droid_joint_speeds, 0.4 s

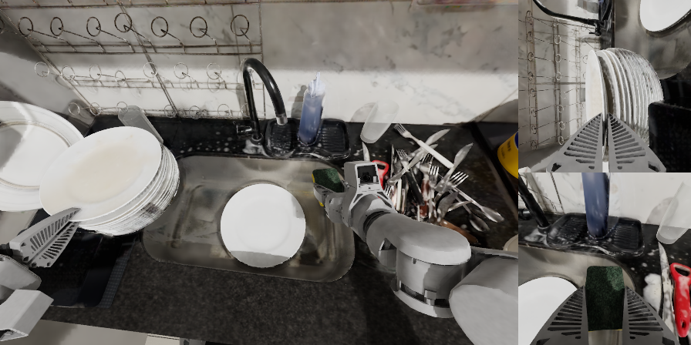R joints -57 -48 -23 -100 76 -61 -28, 673 -270 192, 66 11 -75, 18 -98 0, 63. L joints 127 45 -11 -146 53 28 -28, 513 301 304, 93 -4 -35, -35 2 -94, 5. Camera 406 -132 717, 49 9 -87, 9 -99 -6

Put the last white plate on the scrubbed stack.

[0.05, 0.00, 0.00, 0.02, 0.01, -0.03, 0.01, 0.50, 0.04, -0.01, -0.05, -0.07, 0.00, 0.01, -0.05, 0.80]
